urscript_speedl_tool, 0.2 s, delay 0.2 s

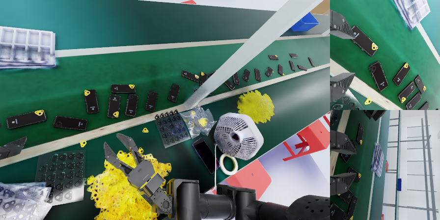R 19 566 134, -67 17 72, 73 0 69, 43. L -272 596 137, 26 79 55, 91 -1 -42, 75. Camera 691, 31 85 42, 94 -34 0

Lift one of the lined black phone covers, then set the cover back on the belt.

speedl(in_tool([0.007, -0.055, 0.027, 0.06, 0.11, -0.03]), a=5) # right
rq_move(156) # right
speedl(in_tool([0.020, -0.028, 0.047, -0.06, -0.05, 0.09]), a=5) # left
rq_move(81) # left
